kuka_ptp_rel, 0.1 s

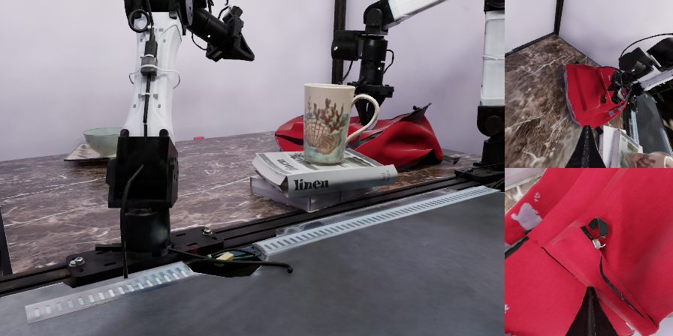R joints 34 93 71 -64 -1 -55, 255 -243 102, 3 6 -100, 100 -7 3, 0. L joints -33 122 122 -45 46 4, 393 8 260, 2 -87 -50, -84 -29 47, 0. Camera -552 563 269, 83 -49 -25, -51 -86 -1

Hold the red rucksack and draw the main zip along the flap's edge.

R: PTP_REL {A1 -0.37, A2 1.90, A3 1.33, A4 -0.88, A5 -0.08, A6 -0.51}
R: GRIP(0.6)
L: PTP_REL {A1 0.17, A2 -0.25, A3 -0.46, A4 0.46, A5 -0.06, A6 -0.41}
